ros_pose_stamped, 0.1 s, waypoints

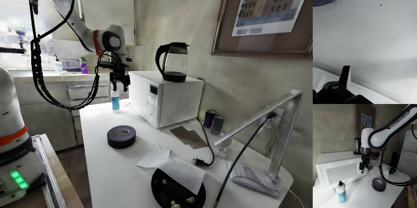R 488 150 239, 2 0 -100, -18 98 0, 88. Camera 72 -521 460, 70 61 -37, 67 -74 6
pose: {position: {x: 0.4881, y: 0.1502, z: 0.2385}, orientation: {x: -0.092, y: 0.996, z: 0.000, w: 0.011}}
gripper: {position: 0.0881}

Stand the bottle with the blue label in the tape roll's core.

pose: {position: {x: 0.5451, y: 0.2600, z: 0.2794}, orientation: {x: -0.090, y: 0.996, z: 0.001, w: -0.002}}
gripper: {position: 0.0878}
